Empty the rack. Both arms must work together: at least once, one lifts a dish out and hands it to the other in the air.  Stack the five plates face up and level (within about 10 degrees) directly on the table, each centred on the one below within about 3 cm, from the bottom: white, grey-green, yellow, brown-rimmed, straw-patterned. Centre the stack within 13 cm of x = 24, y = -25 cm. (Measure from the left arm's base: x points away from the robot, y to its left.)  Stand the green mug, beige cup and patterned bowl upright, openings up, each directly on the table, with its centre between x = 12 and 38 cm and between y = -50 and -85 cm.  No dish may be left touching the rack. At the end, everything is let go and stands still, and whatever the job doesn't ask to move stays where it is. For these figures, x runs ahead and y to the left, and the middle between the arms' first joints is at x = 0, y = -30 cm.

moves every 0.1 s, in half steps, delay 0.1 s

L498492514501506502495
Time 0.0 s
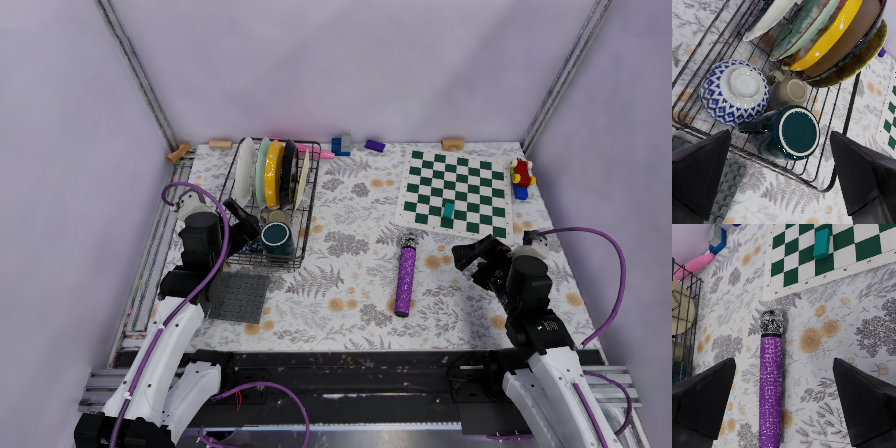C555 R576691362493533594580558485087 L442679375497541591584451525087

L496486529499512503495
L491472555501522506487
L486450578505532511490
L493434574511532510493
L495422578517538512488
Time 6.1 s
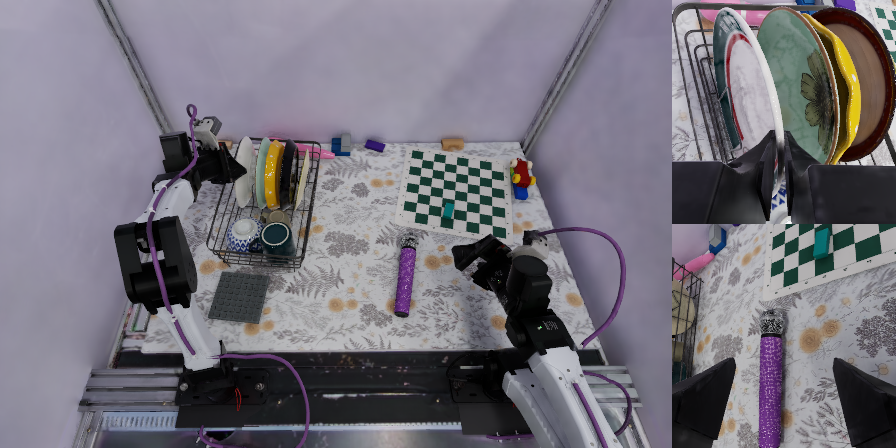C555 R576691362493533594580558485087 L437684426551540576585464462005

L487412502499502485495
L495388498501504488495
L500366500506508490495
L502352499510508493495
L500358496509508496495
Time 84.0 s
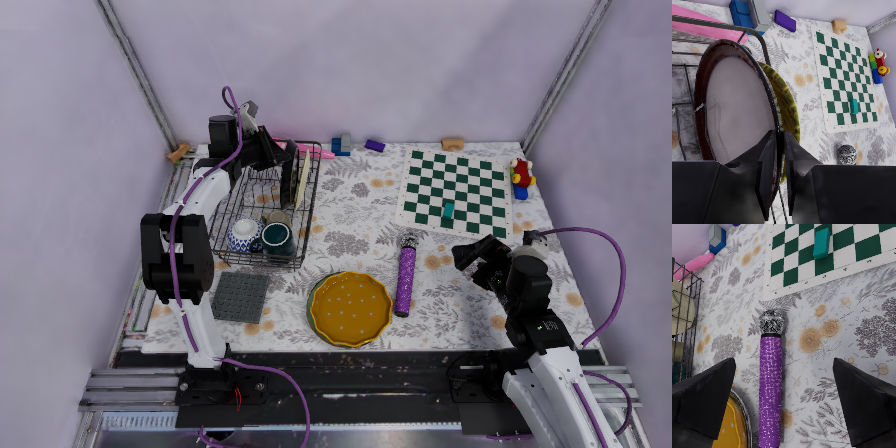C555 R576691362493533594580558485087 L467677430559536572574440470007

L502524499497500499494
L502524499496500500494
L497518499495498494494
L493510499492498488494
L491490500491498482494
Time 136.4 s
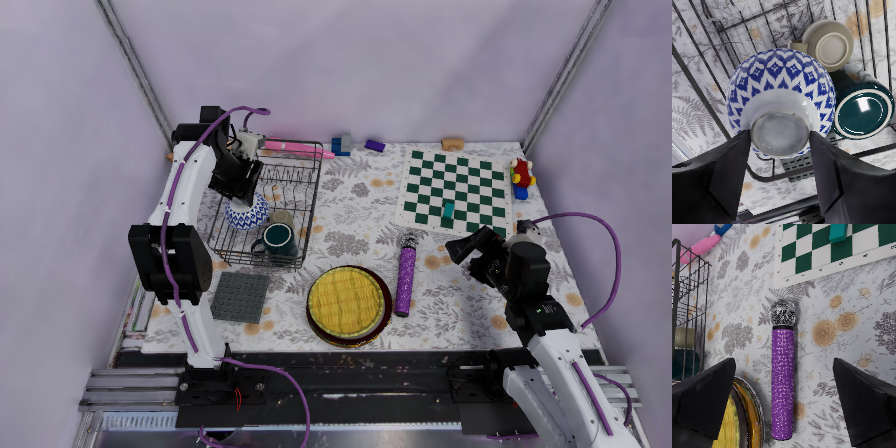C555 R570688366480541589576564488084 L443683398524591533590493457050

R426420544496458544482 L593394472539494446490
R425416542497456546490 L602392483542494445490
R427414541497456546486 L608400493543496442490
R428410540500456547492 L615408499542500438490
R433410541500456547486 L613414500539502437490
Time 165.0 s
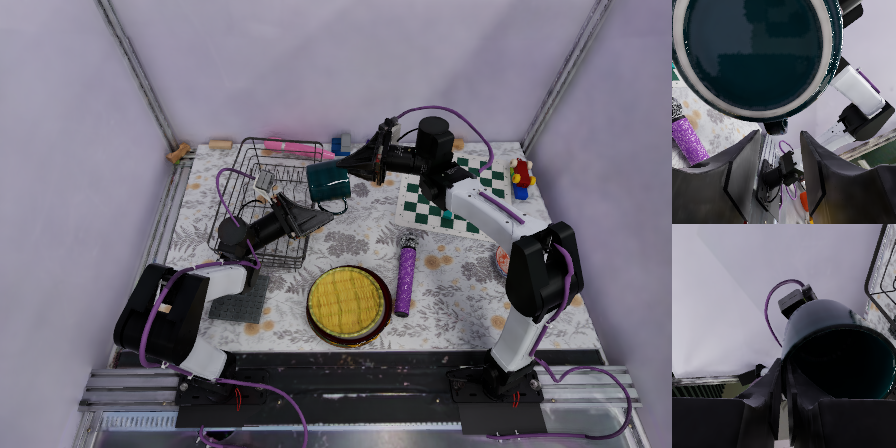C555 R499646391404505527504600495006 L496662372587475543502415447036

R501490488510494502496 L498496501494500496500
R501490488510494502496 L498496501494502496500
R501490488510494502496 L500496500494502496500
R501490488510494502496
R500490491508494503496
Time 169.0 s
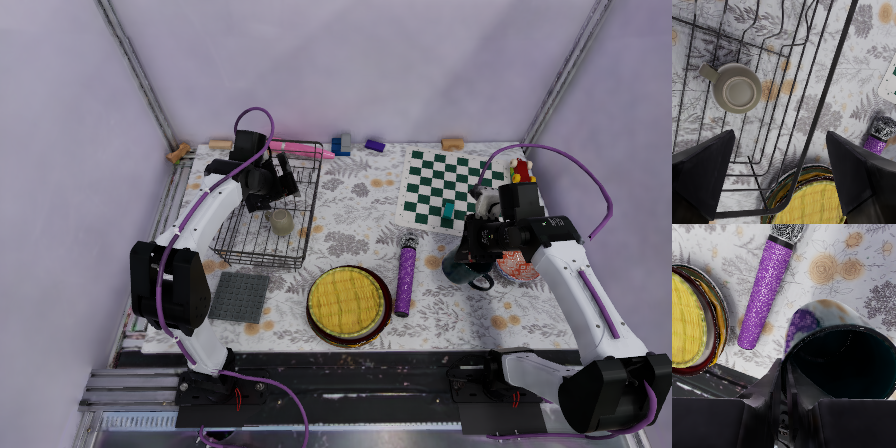C555 R570689357467582547594527519006 L464687402519581556592466519080

R576578440483500455496 L469530506475490541500
R573578443484500457496 L471528505476492538500
R562572453487500462496 L470536503475490541500
R552564464489500468496 L469540499475490541500
R542558471489500472496 L471540498476490538500
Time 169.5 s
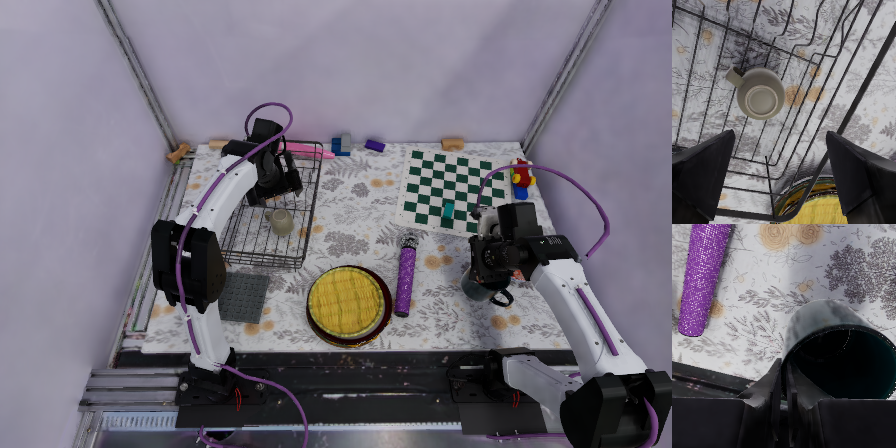C555 R578699351483588545598509520006 L462691405500589546596487526080

R533544476490502478496 L475532494482492528500
R526532476490502483496 L477526493488492521500
R520524477489500485496 L481522493493494514500
R519524475488500488496 L486522498496496511500
R518526472486500489496 L490528498495498509500
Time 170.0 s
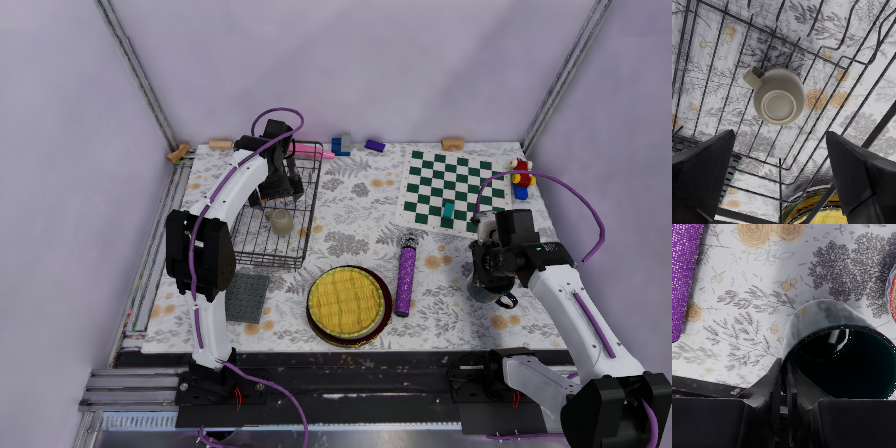C555 R580701351487587547598504519006 L460695404490591541596497530080

R518526472486500489496 L492534497495498509500
R516524473486500489496 L492538497495498509500
R511516477488500493496 L493534499495498509500
R507510481489500496496 L494528501497498508500
R503508488493500499496 L495522503496498506500
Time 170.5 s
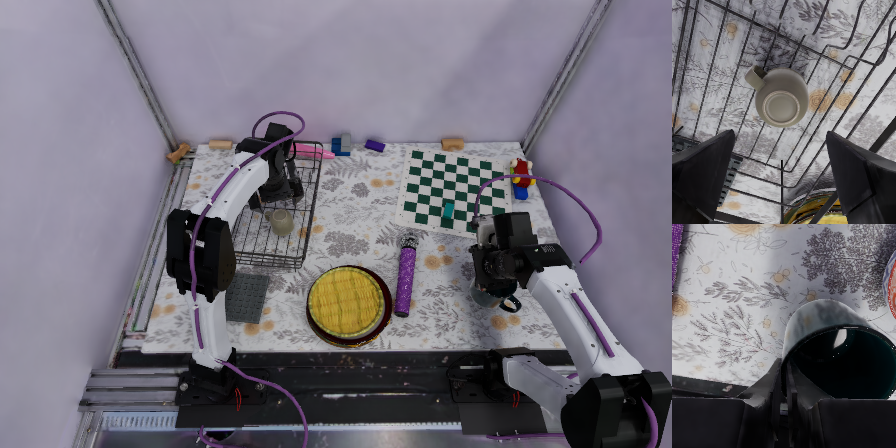C555 R582704349491590543598500519006 L460697404489591540595498530080

R500506491 L494522501496498506500
R500504496 L493524499496498506500
L493524499496500506500
L493522499496500506500
L496516500496500506500
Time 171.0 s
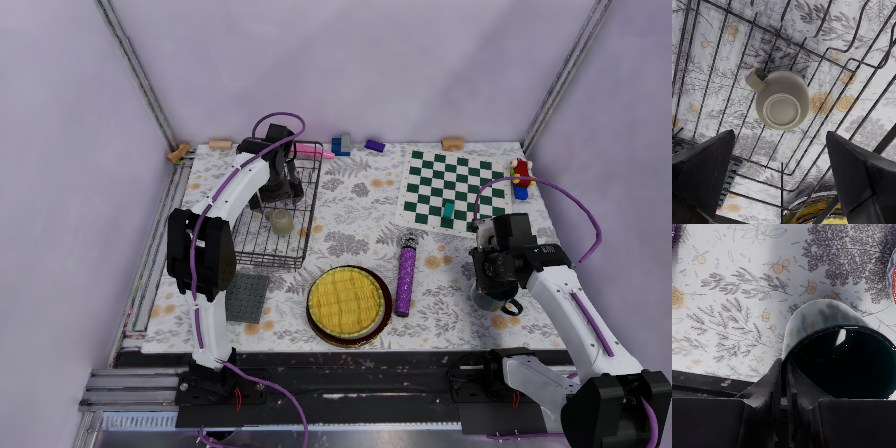C555 R583704348491591541598501519006 L459699404487591539595500530080

L498508501
hold
L500494500
L498494501
L498494501
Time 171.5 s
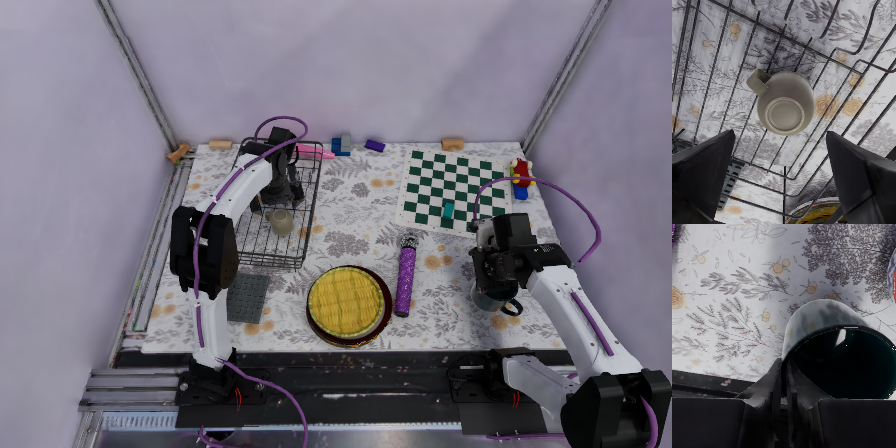C555 R583705348491591541598501519006 L459701404485591538595502530080

L500494500
L500494500
L500494500
L500494500
L500494500
R500510500499506503496 L502506504
R501522502497510504496 L503516505
R501532502497512504496 L504526509
R500534504498514505496 L505536511
R500526509502512504496 L503560507
R502520513504510503496 L502578504
R502510514505506502496 L501578502
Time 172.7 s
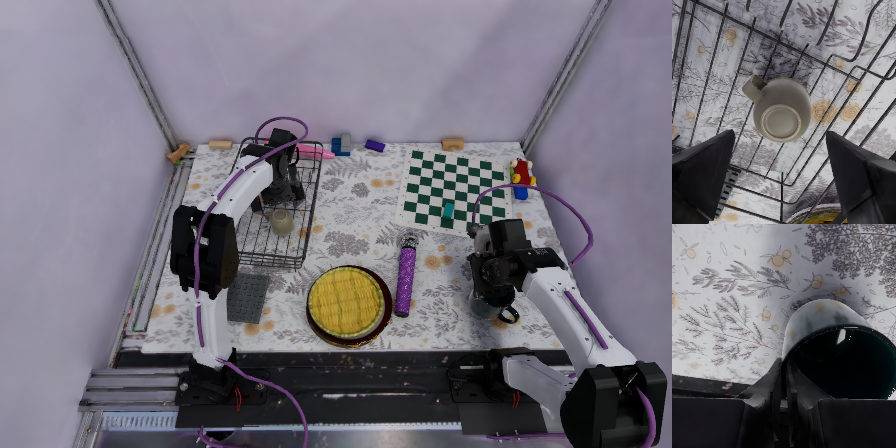C555 R582711346492592538599503515006 L459705405486591539595502530080

R502504513505506502496 L503566505
R502500510505506502524 L504542509
R502500508503504501524 L503526507
R503500505503504501521 L503518505
L502518499
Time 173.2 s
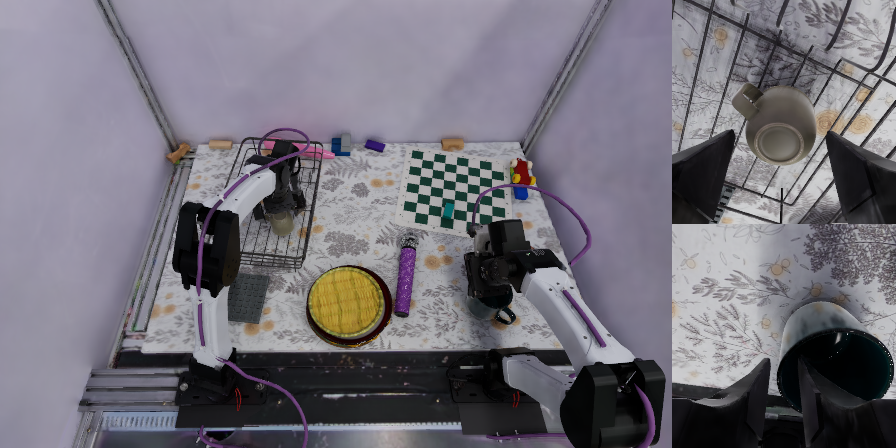C555 R582711348492591540599503515028 L459711406486591540595502530080

L501520497
R501504497 L500520496
R500504496 L500518496
R500504496 L501514497499500503460
R500504496 L502506499501500502460
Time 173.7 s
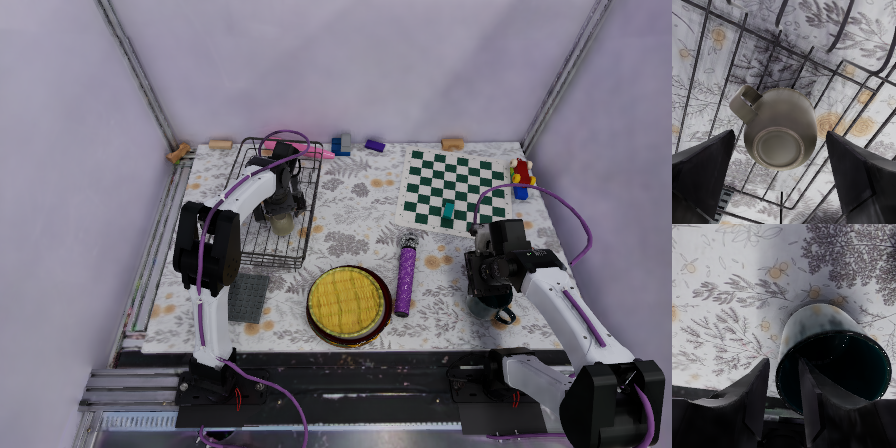C555 R583711348492591541599503513028 L459713405486591539595502530070

R500502496 L500502500501500502460
L500500500500500500460
L500500500500500500460
L500500500500500500460
R499482498
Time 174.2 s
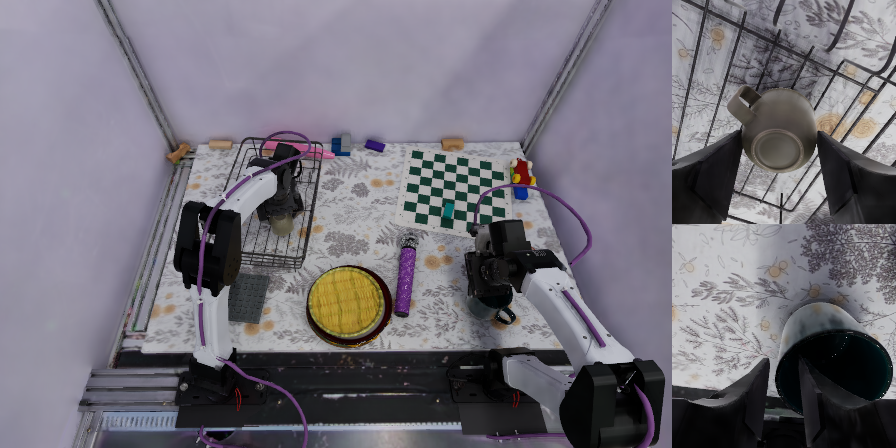C555 R583711348492591540599503513028 L459713405485591539595503530063

R499464498
R496432500498500505500 L500484500
R493400508501500511500 L500466500
R475402518502500523500 L500438500
R459424517499500536500 L500408500
R457460507493498537500 L502406504
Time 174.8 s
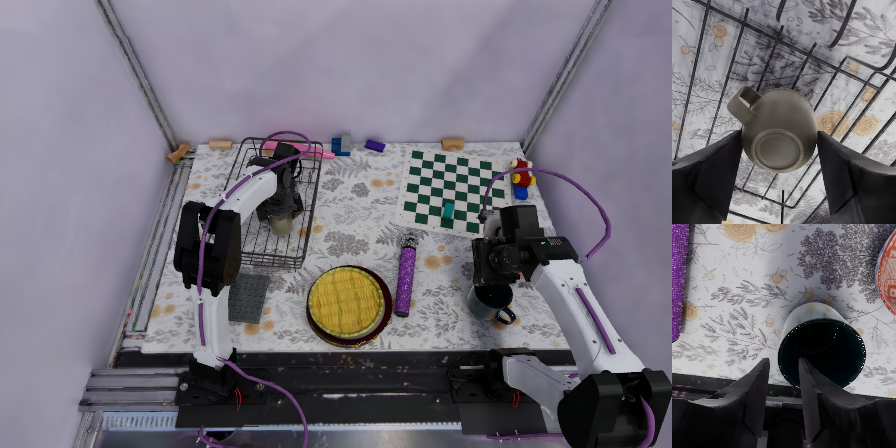C555 R582698351488589544599508511028 L459710405485591538595504530063

R448468511494498538505 L502396504
R442464523499500540505 L497396495
R438458532503500543500 L498390490
R427452543505502548500 L503394492507504488490
R418446556509502556500 L506408484511506477490
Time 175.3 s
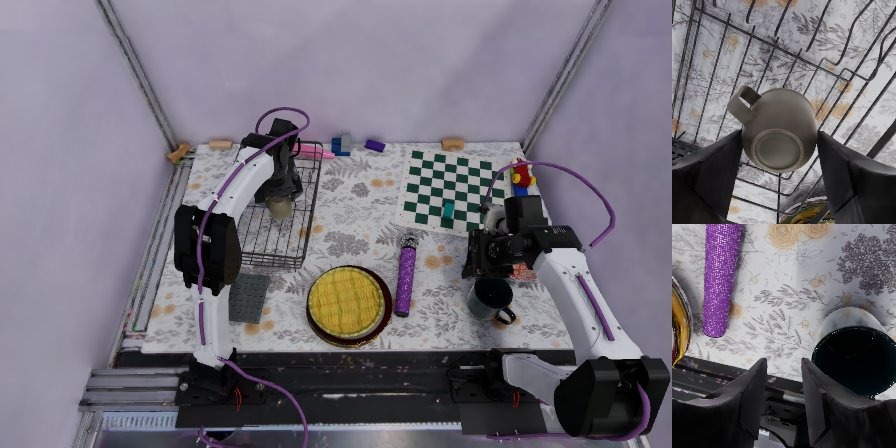C555 R574695353470587540595529508032 L460693408486590542595501530063

R411438569511502561505 L513428476517512465490
R407432575513502565505 L522424476526516457490
R428440558512500549500 L516426488529512462490
R429436560512498549500 L526424503536512459490
R423430563511496552500 L538430511540514454490
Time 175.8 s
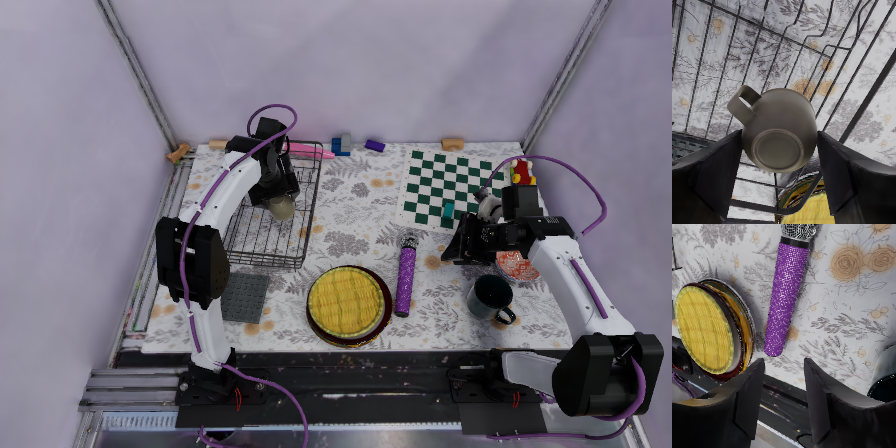C555 R562691361450575544584554503037 L462689403502589546595484526063

R434438553512494543500 L533444509532514460490
R429434556511492548505 L535436508535514457490
R425428557511492552505 L543422515543514451490
R436434548510490544500 L536428512538512460490
R432430552509488547500 L541422507540512454490
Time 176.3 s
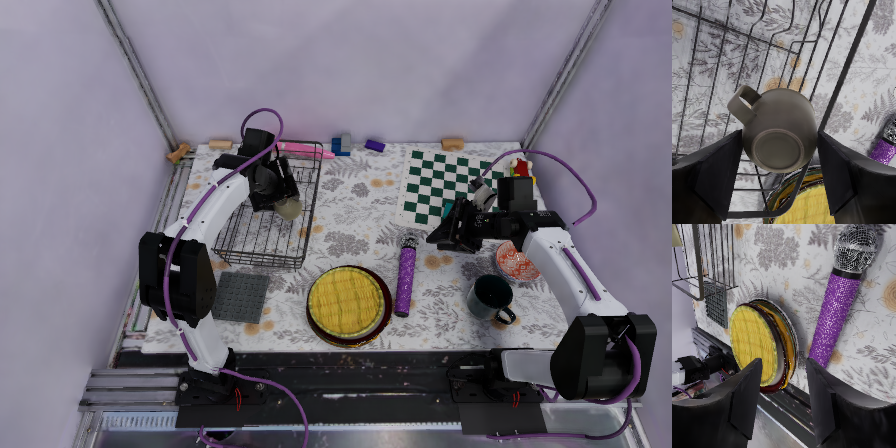C555 R553686370434560545568573502041 L466690400521581554592464518063

R429420556509488551500 L548414513545514450490
R422410564508484558500 L551418505546516443490
R419404567506482564500 L555412499547518440490
R421400566504478565500 L560400500550518437490
R423394561504476565500 L564392501553520435490
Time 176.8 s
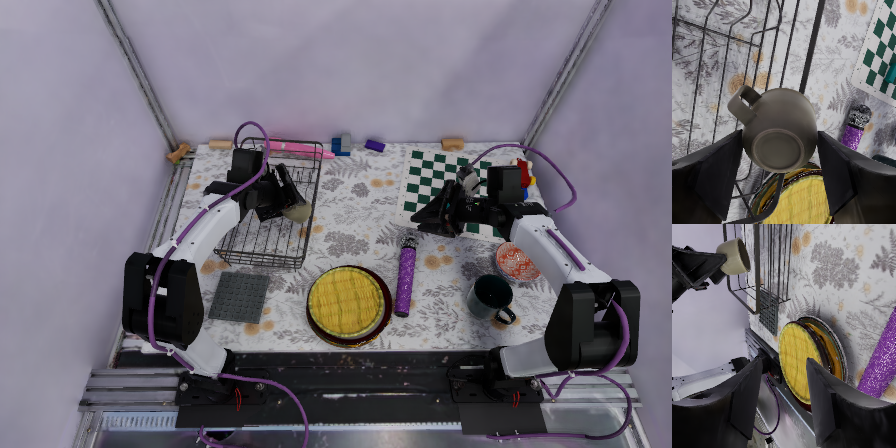C555 R542679381419541542544590499041 L472689397541566563581441508063

R426388555503472563500 L565384496553522435490
R428386549502470561500 L565380493553524435490
R428388540501466559500 L563374488553526435490
R429392532501464557500 L562370482553526435490
R423408510503470545500 L561368474552528438490
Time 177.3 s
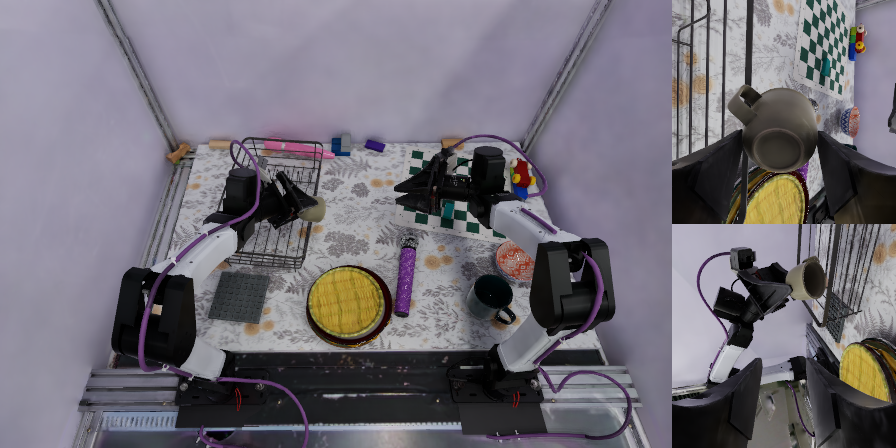C555 R530668392406512532511599495041 L482685394562539568558419493063

R421422493506476532500 L555366472550526443490
R426432480510482522500 L547368473548524451490
R448444485514488516500 L538380478542520462490
R460460495513494509500 L534390473539520466490
R468472502512498506500 L531404472536518469490
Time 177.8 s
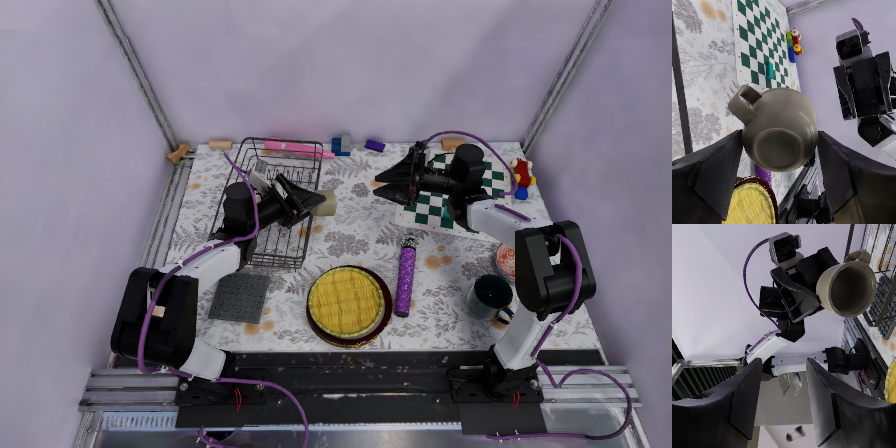C555 R519660389402499522498600494041 L488676392573512568537410477063

R466480503509498505500 L529414468533518471490
R465482501510498502500 L528422471530518475490
R469482504510498502500 L522428476527516478490
R476482505510500502500 L518436478524514480490
R483482506510500502500 L518442476523512483490
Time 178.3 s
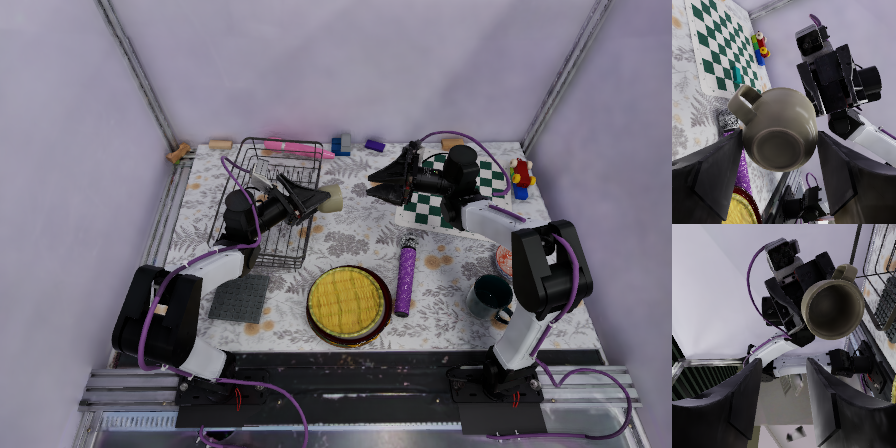C555 R515659389402498522497600494041 L492670389576498565524409468063

R487486506508498503500 L519444475523512483490
R487484506508498503500 L518446476523512483490
R488484503510498502500 L512450483520510486490
R488486503509498500500 L507454486519508489490
R490486502509498500500 L505454487518506491490
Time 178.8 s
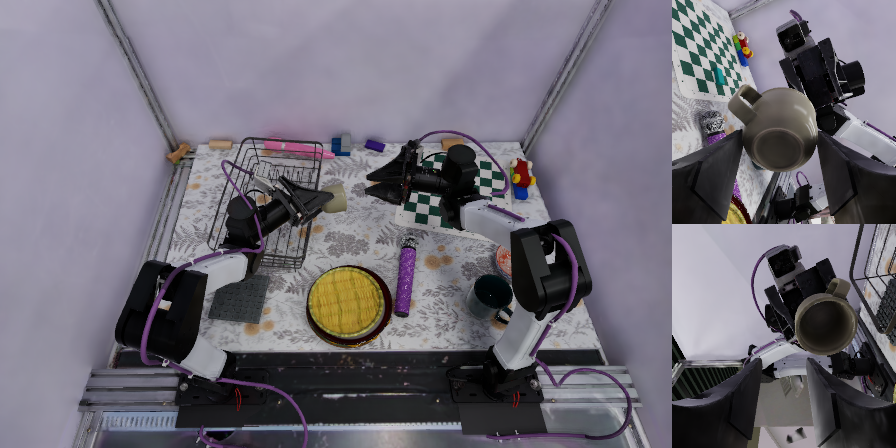C555 R514658389403498522497600495041 L494668387578491562518408464063

R492490502507498501500 L503458488517506494490
R496498502 L504462489515506495490
R498504501 L504464489514506496490
L504466489514506496490
L503472492510504498490
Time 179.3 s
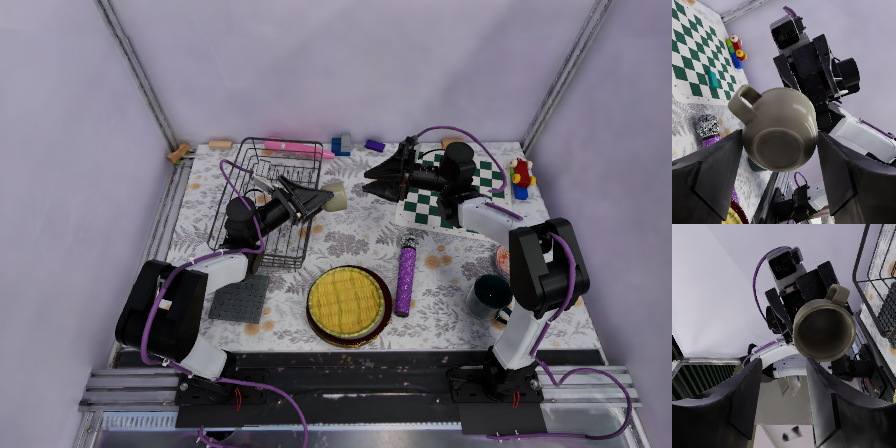C555 R513657390402497521496600497041 L494666386578487561516409460063

L502476495508504498490
L501482497
L500484500
L499484503
L499484503
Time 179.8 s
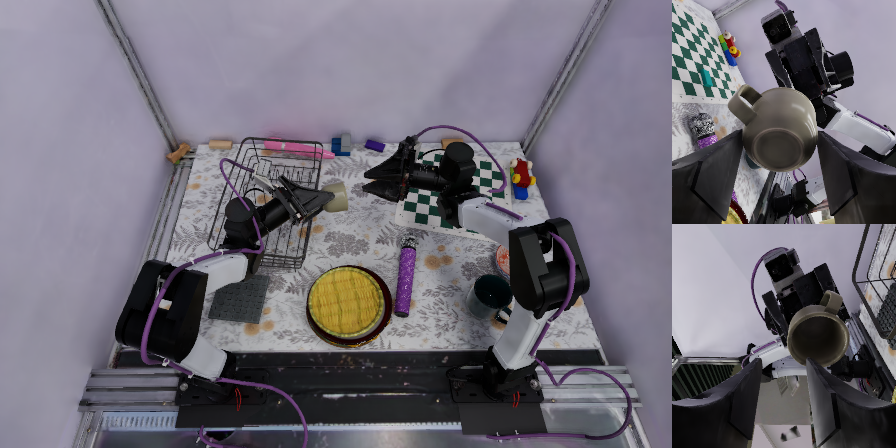C555 R513657390402497521496600498041 L495665385580486558514410458063

L499486503
L499490503
L499496503
hold
L499504503
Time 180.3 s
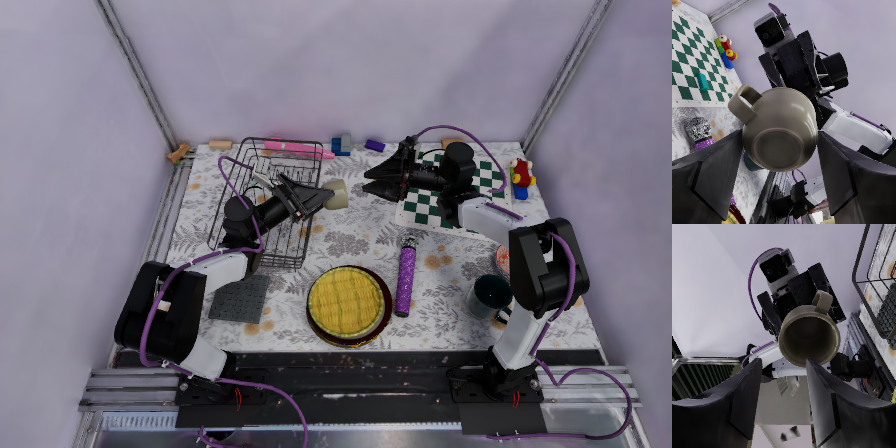C555 R513657390402497521496600498041 L495662385580484558514411456063

L499504503
L499504503
L499504503
L499504503
L499504503
L499504503
L499504503
R489496496501502497500
R476494496
R466492494501504493500
R462488494501504493500
R463486497501506493500
R468486498500506496500
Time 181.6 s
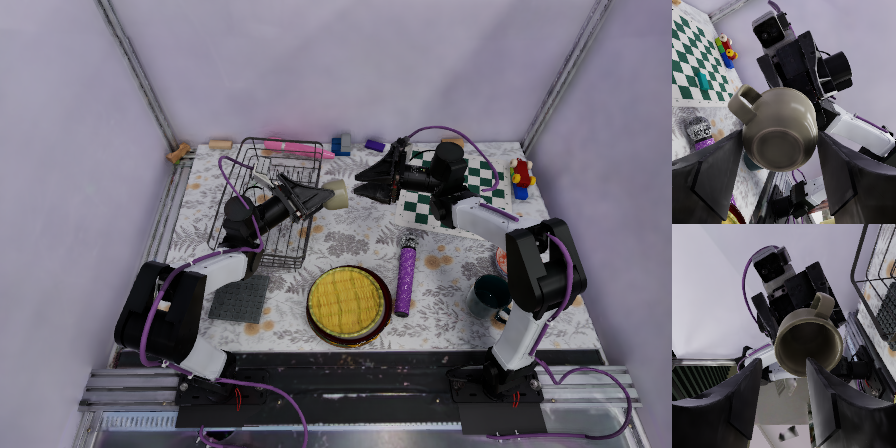C555 R507658388402499521499600498041 L495662385580484558514411457063

R472486498
R479486497
R484486499
R487486500
R487486500
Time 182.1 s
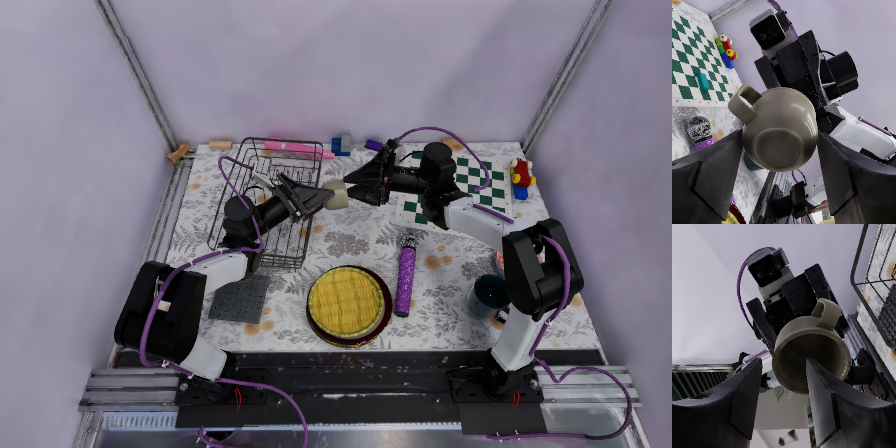C555 R502658387402501522500600497041 L495662385580484558514411457063

R484486499
R484488499
R489488501
R495490503
R500492504502502499460
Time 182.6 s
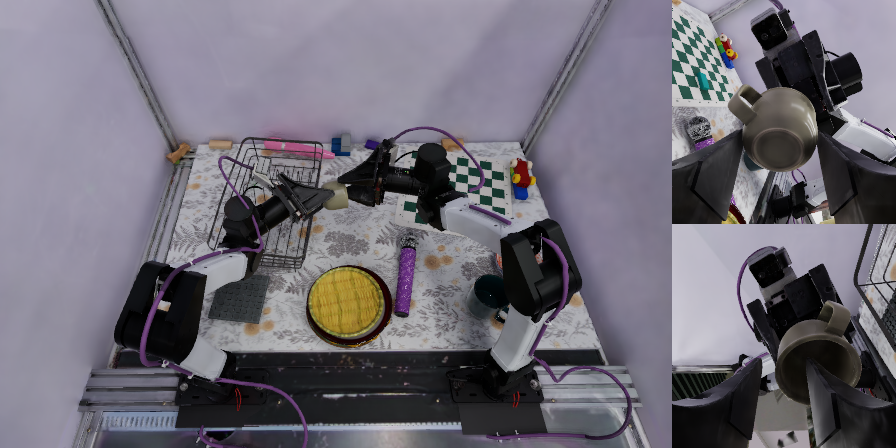C555 R499657386402500522500600498041 L495662385580484558514411457063

R500494504502502499460
R502494504500502500472
R501496502500502500495
R501496502500502500495
R501496502499502498495
R501496502
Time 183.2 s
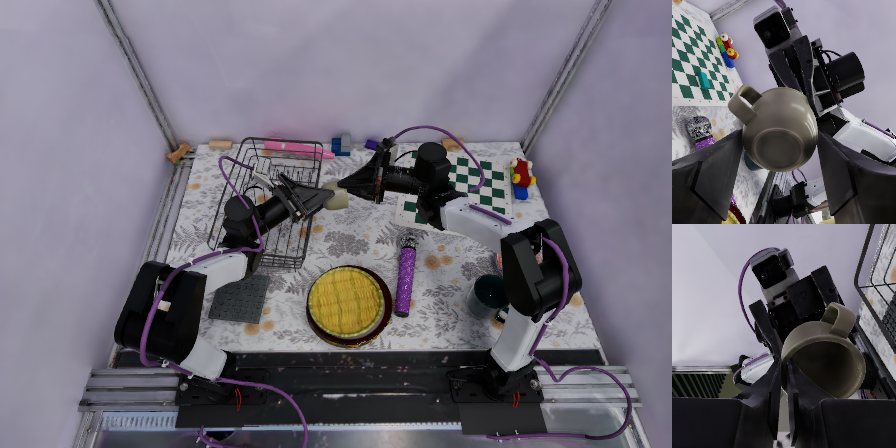C555 R499657386403500522500600499007 L495663385580484558514411457063

hold
hold
hold
hold
L500498500502500499523
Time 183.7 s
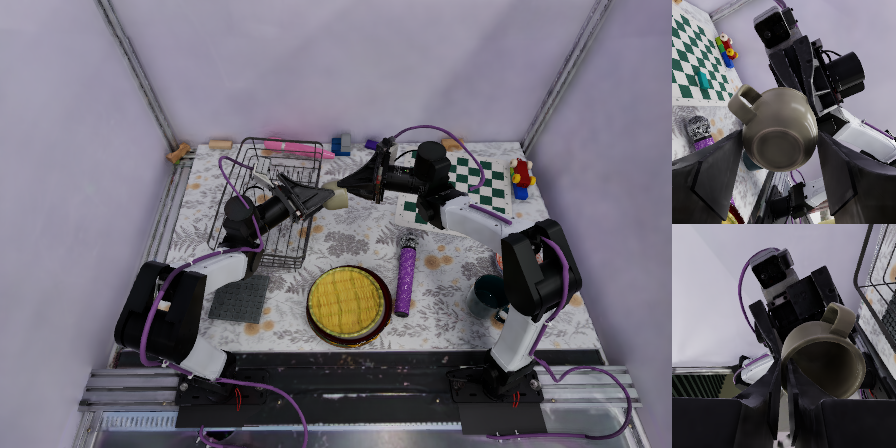C555 R499657387403501522501600498007 L495663385580484559514410458063

L502500499502500499523
L500500500503500501523
R500492496 L500506500
R501490493504496505495 L500510500
R501490493504496505495 L502512499
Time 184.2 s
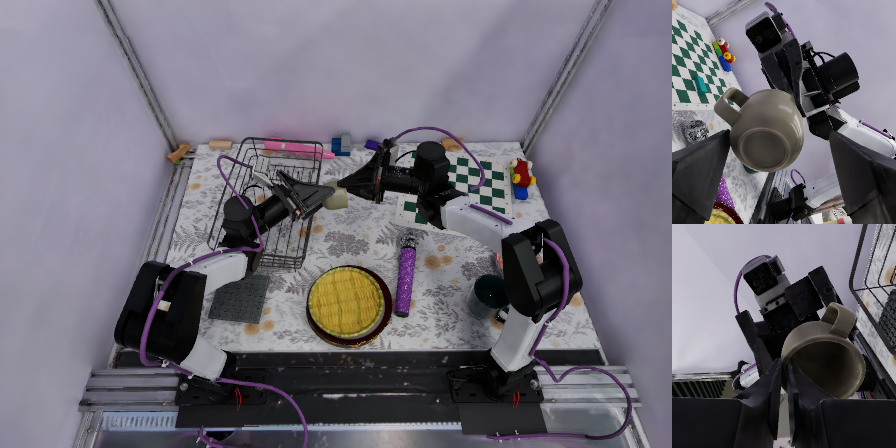C555 R499658388403503525502600497007 L495661385579482558513411456086

R501490493504496505494 L502512499
R501490493504496503495 L500510500
R500494496 L500510500
R500496496 L485514487
R500498496 L470516474
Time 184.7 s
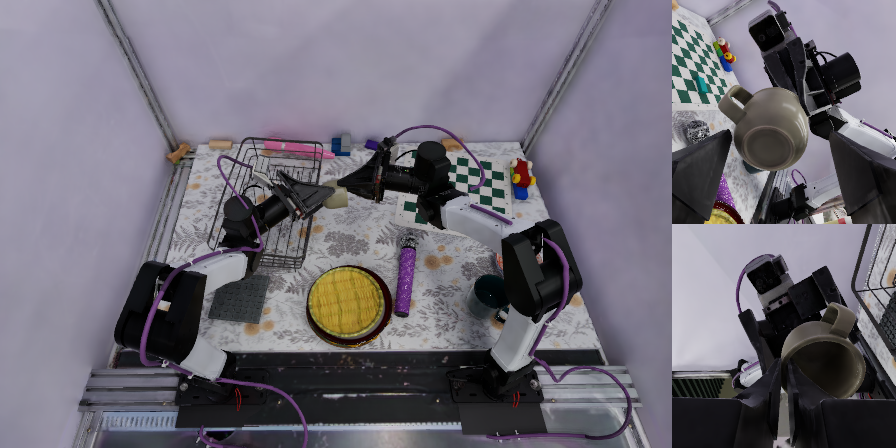C555 R499657387403501524501600499007 L495661385579483558513412455086

R516498501 L448518456
R529500506 L429518438
R537500507 L434510436
R549508510501504493495 L438502430499506498500
R558518510503506483495 L441498426496508497500
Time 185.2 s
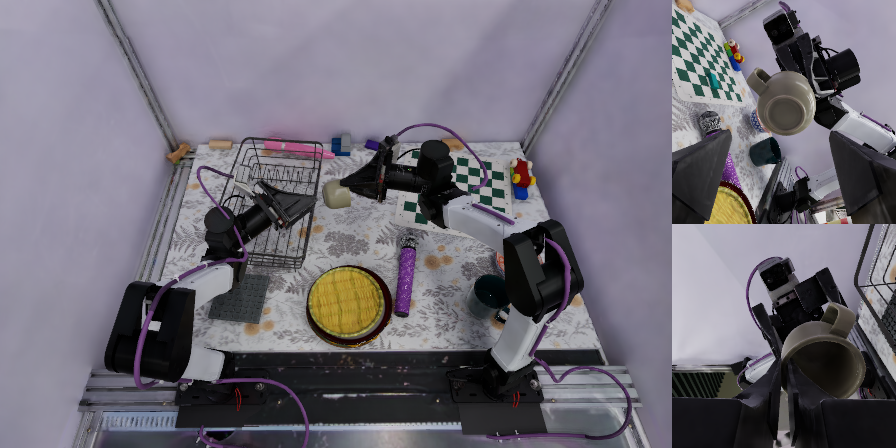C555 R502655387403500523500600500007 L483663380577483561516412456086

R558530506502506477495 L441500426496508497500
R562556500505510464495 L445498431495510498500
R564578494505514455495 L455506437493510499500
R570594489507516448495 L475514452490512498500
R575606486506518442495 L491518462488510497500
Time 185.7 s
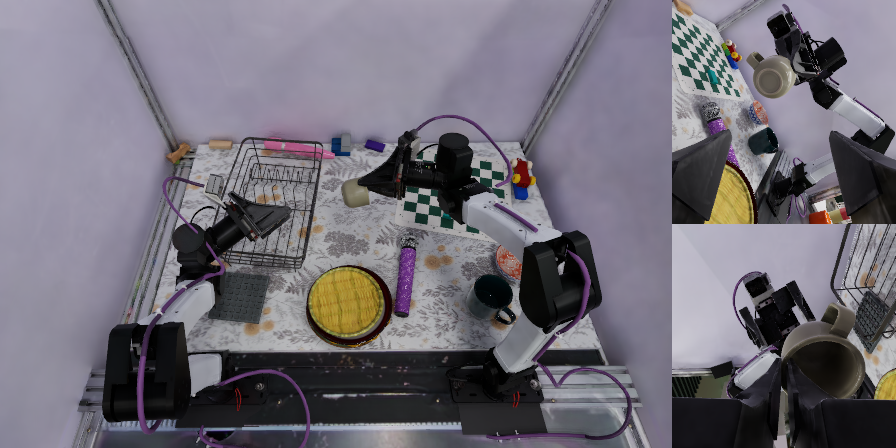C555 R513657387405512529515598509007 L471660371577481561516413453086

R562598491500514453495 L503520474489510496500
R564608490498512450495 L504518480490508498500
R569614487498510448495 L501516484492506497500
R562600486495510456495 L499516485493504499500
R571596482496508453495 L498514487495502498500
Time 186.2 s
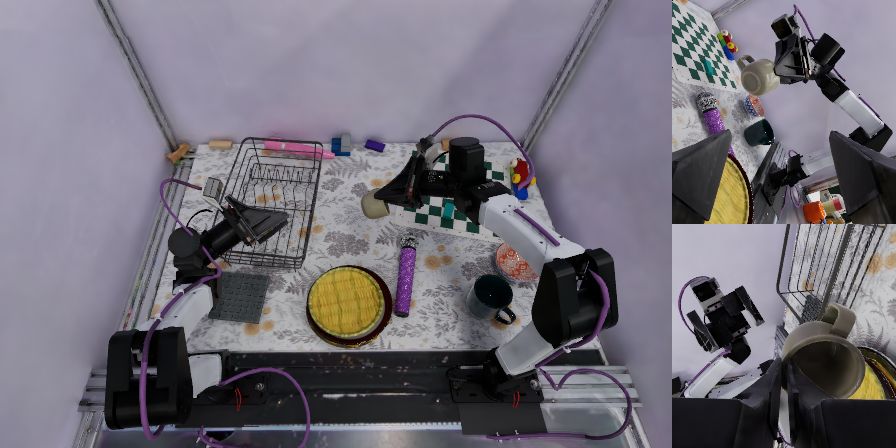C555 R523668386413533538541590513007 L472661368579483558514411456086

R576594478497508451495 L498508492
R566584480495504456495 L500500496
R573588477495504452495
R578592474493502448495
R569578476493502457495
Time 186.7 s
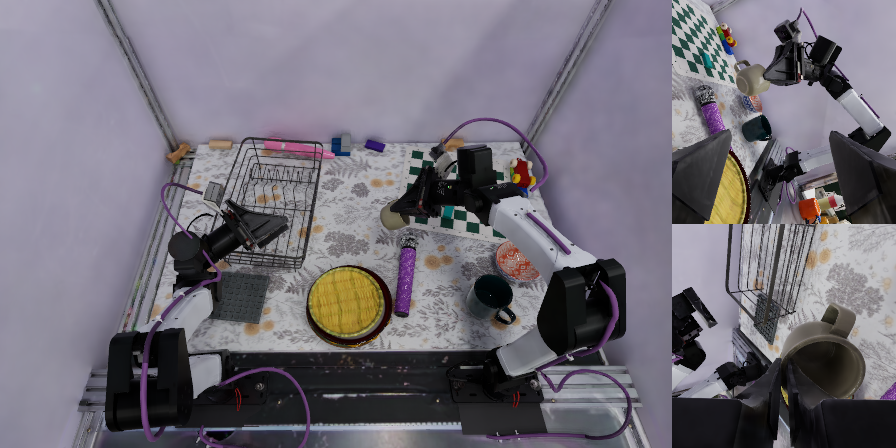C555 R533678384425551542561578515007 L472662367580483558513411457086

R577578475493502452494
R582578472493500448495
R569570472493500457495
R577572470490498451494
R583574470491498449495
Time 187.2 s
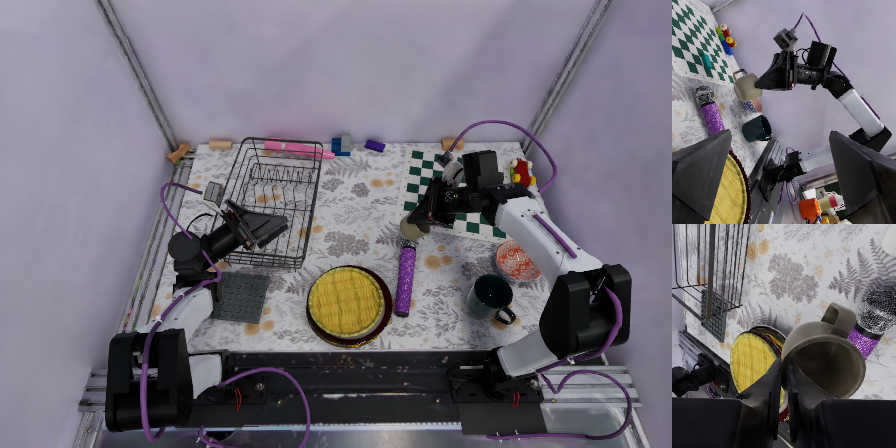C555 R544686383439565545577561516007 L472662367580483558513411457086

R595582466490498441495
R603586465490498436495
R606588463488496433495
R604588462486496433494
R585574464484496448495
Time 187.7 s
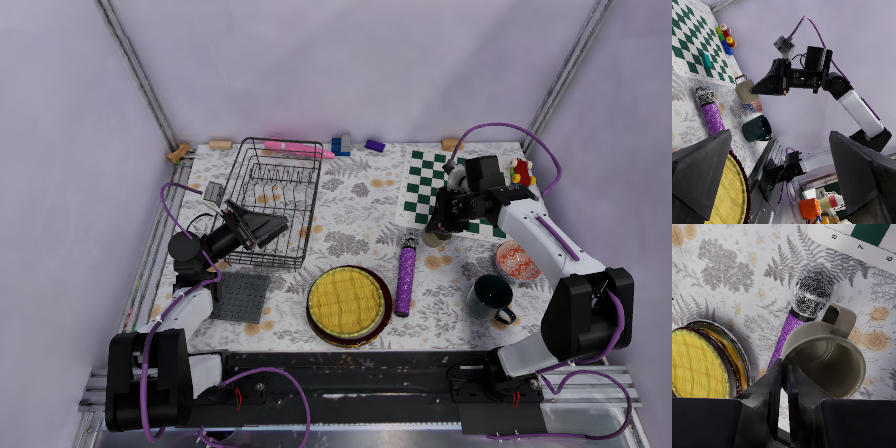C555 R558695381462580546592534517007 L472662367580483558513411457086

R575570467485496454495
R566568467485496459495
R562568468486498460494
R557562471487498464495
R544548477489498472495
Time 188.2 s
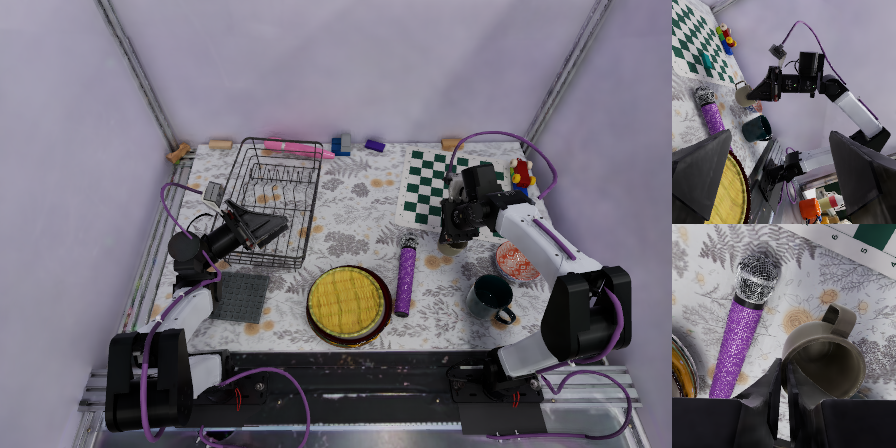C555 R567703378478587544597515518007 L472662367580483558513411457086

R535544481491498476494
R530542484491498480495
R527544483491498480494
R524546480489498481495
R524546480489498481494
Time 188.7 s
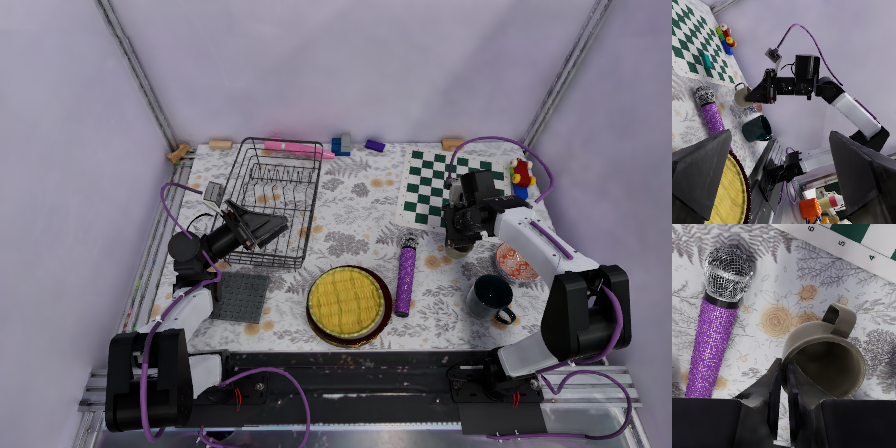C555 R570706378485588546598507518007 L472662367580483558513411457086

R521546479489498481495
R518542478488496484495
R517538479487496486495
R515534480488496488494
R515532480486498489494
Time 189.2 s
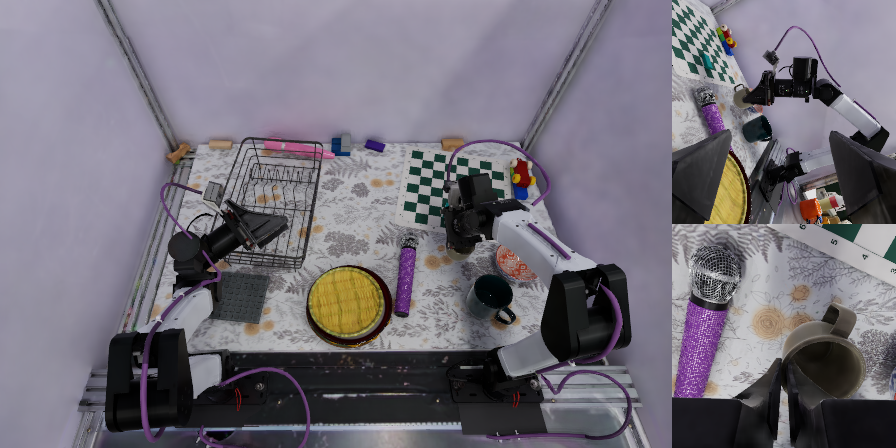C555 R571707379488588547598504518007 L471662367579483558513411456086

R514534478486498489494
R513534476486498489494
R513532476484498490494
R508526481488498493494
R507516486491498495495
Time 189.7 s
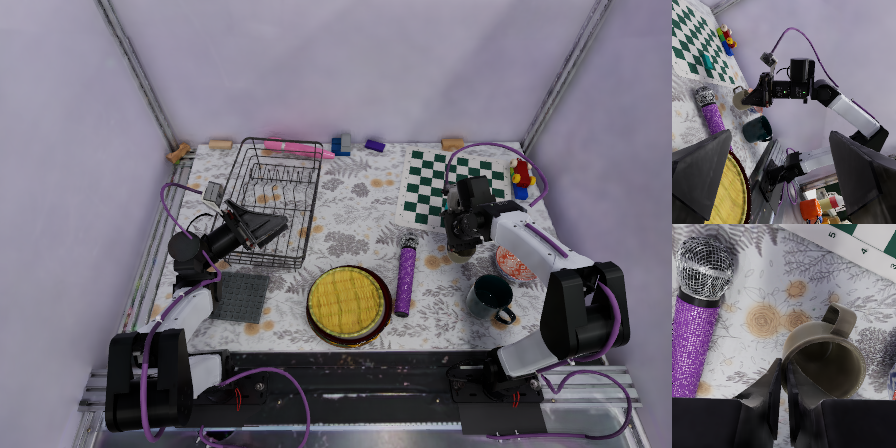C555 R573711377491590543598501519007 L471662367579483558513411456086

R504506489
R501502493
hold
hold
hold
